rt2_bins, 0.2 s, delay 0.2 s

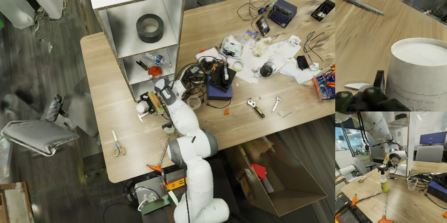R 663 172 136, -7 83 -55, 89 30 35, 70. Camera 239 118 1427, 26 -8 -96, -25 -97 2

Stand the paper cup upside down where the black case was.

0 123 149 123 148 148 119 33
